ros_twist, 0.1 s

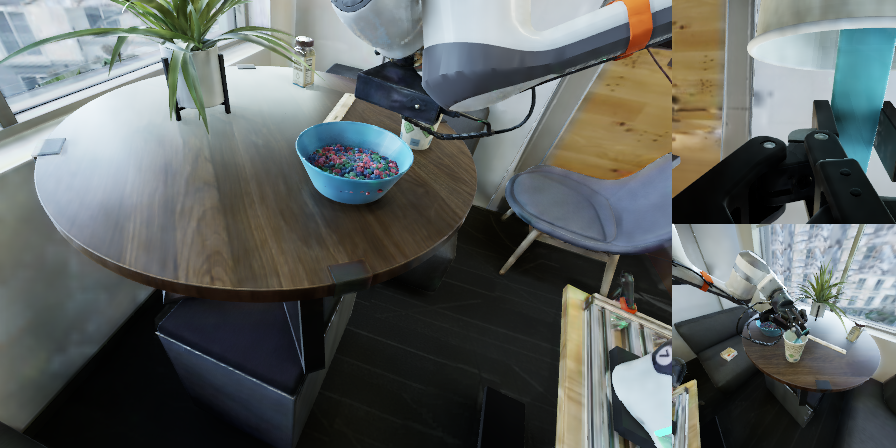R 570 -124 142, -8 -91 -41, 100 -8 -1, 25. Camera 419 516 303, 33 -67 -67, -85 -52 10

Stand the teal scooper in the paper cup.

twist: {linear: {x: -0.001, y: 0.000, z: -0.008}, angular: {x: 0.00, y: 0.00, z: 0.00}}
gripper: {position: 0.000}
